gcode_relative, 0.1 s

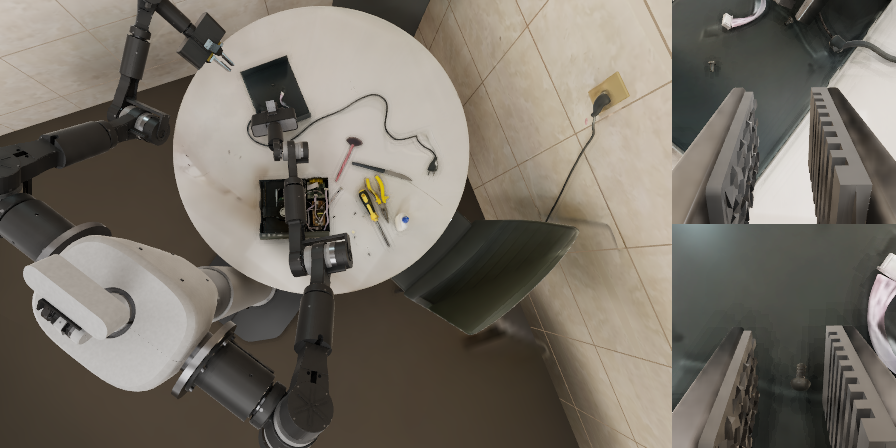R 628 211 27, 52 56 -64, 73 -68 0, 19. L 629 368 139, 5 -71 -71, -100 -7 -1, 15. Camera 298 -293 1338, 10 7 -99, 58 -81 0

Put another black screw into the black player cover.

T1 G91 G1 X-0.1 Y0.8 Z7.1 A0.0 B0.0 C0.0 S18.7
